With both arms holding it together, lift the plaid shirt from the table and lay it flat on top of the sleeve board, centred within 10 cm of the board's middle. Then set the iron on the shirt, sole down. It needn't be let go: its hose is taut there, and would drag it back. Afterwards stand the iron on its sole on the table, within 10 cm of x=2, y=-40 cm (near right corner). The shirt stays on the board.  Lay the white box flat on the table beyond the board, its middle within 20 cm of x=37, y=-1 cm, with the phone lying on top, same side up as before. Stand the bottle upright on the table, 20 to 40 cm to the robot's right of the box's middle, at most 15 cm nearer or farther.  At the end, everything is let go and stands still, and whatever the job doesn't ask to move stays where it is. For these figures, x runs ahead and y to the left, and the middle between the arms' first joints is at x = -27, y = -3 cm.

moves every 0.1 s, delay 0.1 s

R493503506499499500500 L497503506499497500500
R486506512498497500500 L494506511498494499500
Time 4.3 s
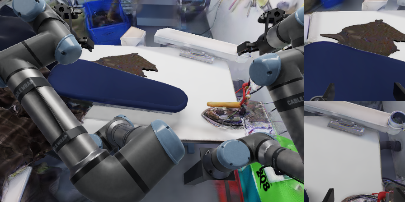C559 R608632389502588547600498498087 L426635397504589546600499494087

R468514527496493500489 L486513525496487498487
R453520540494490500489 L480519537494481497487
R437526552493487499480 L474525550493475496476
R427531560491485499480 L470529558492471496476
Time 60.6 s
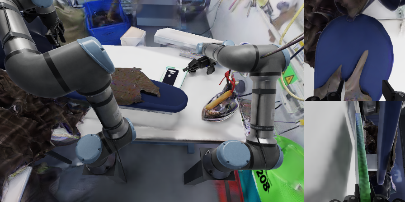C559 R558723442409516461484401496015 L387656426499599486503514599059

hold
hold
hold
hold
R499501499507499497527
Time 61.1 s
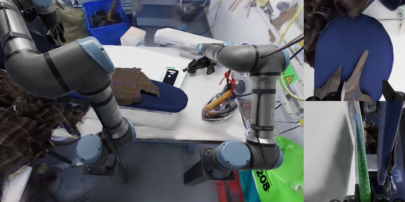C559 R558723442409516461484401497015 L387656426499599486503514599059

R498504499513498495527
R497508497526496490540
R495510495537495486540
R495510494545494483535
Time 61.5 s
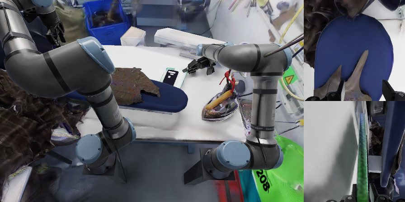C559 R557725441411526462479404483039 L387656426499599486503514599059

R495508495550493481519
R498505500546494483506
R500503505540494485500
R503501511528496490500
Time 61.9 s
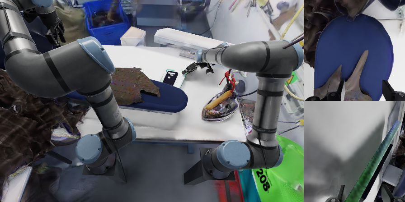C559 R556728439418551472470421446058 L387656426499599486503514599059

R505500516518498493500
R507499520510499496500
R508499523505500498500
R509498526503500499500
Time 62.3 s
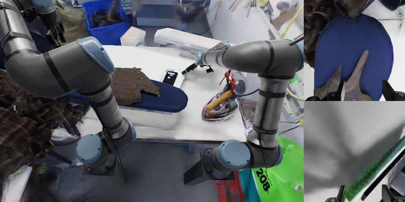C559 R557728443422558478467432435058 L387656426499599486503514599059

R511500527
R511487527
R511474528
R510454525500503496500
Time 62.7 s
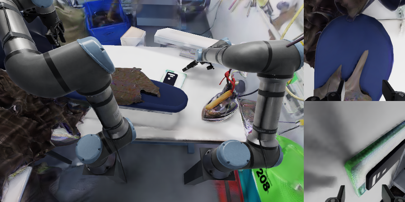C559 R559727449422559479467432434058 L387656426499599486503514599059

R510438523499506492500
R506418514498513481514
R504402505497520472514
R500391497496525464518
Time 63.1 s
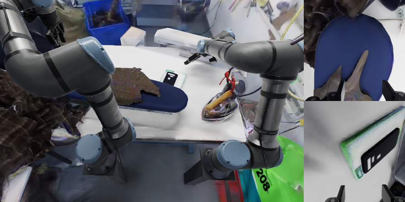C559 R561712454427566483456435438058 L387656426499599486503514599059

R499385490496529459518
R493386477495532458507
R488389465495533458500
R480402446495534462500
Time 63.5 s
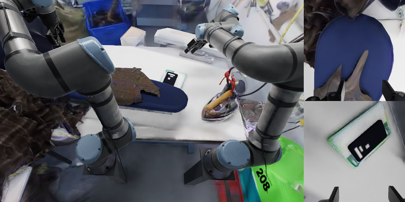C559 R560685450451587494424454454076 L387656426499599486503514599059

R473414430495533465500
R466433415496531471500
R461450404496529476500
R460462397497528480500
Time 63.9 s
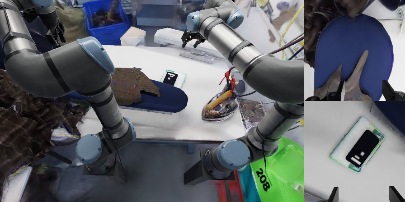C559 R553666433477597500405478479076 L387656426499599486503514599059

R461470393497527482500
R474476389497528485500
R488479386497529486500
R514483389497529489500
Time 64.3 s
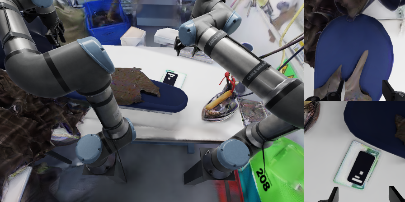C559 R545659406492600501400492502076 L387656426499599486503514599059

R536486393498530491500
R560490404499528494500
R576493413499527496500
R588495421500526498500
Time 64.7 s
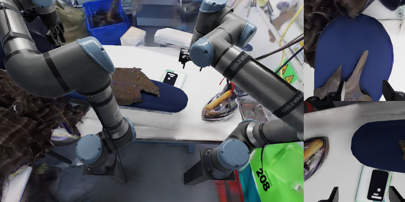C559 R555655382500600500403500526076 L387656426499599486503514599059

R594496426500525499500
R597497428500525500500
R599498429500525500500
R599498430500525500500
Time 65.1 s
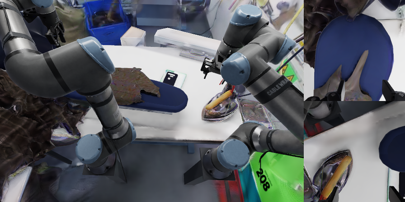C559 R579654365500600500411500545076 L387656426499599486503514599059

R599498429500525500500
R598500429500527500500
R598502428501528499500
R597506427501532498500
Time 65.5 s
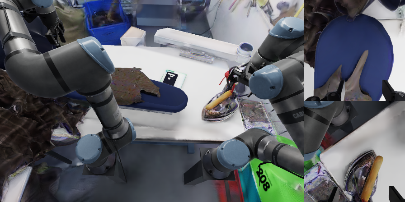C559 R604654349500600500423501564076 L387656426499599486503514599059

R596510427501536498500
R594515426501541496500
R593520425501546495500
R591524426501550494500
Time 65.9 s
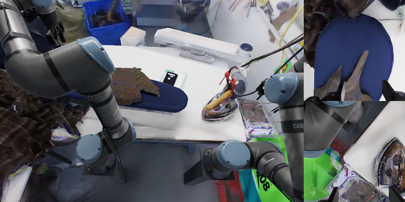C559 R628657333503600500446502584076 L387656426499599486503514599059

R589528426501552494500
R588530427501554493500
R588532427501555493500
R590534429501554492500
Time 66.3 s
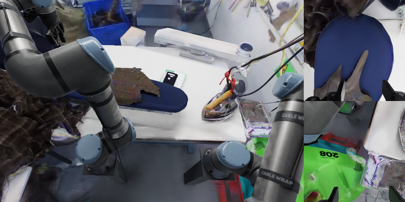C559 R650664317508600499487502599076 L387656426499599486503514599059

R593536431500553492500
R595538437500549492500
R596540442499546493500
R598543450498541493500
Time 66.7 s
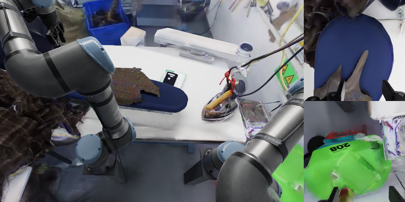C559 R673672303513599495530501595076 L387656426499599486503514599059

R598545456497537493500
R600545462497533493500
R600546465496531493500
R592542462497525494500
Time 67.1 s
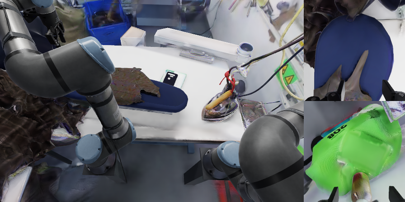C559 R697683294515598488557501582076 L387656426499599486503514599059

R583538459497521495500
R569532453498514497500
R557527448499509498500
R540518459499505498500
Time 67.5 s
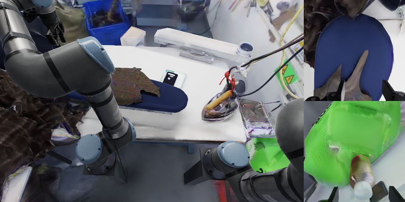C559 R717692285516597483570501572076 L387656426499599486503514599059

R525511471
R514505483
R508502491
R504500495
